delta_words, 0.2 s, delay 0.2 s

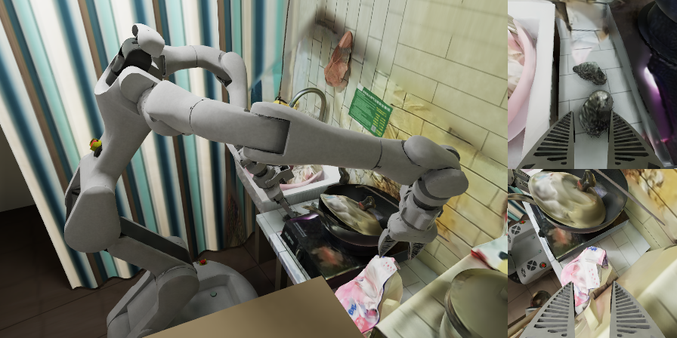R 369 715 657, 3 97 26, 99 0 -12, 65. L 144 969 1128, 48 87 13, 25 0 -97, 61. Base. Camera 1021, 0 56 83, 100 0 0

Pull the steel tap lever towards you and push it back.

R right 0 tipaway 0 open 1 L left 1 up 56 away 7 tipaway 1 ccw 3 tipright 2 open 2 B500500500
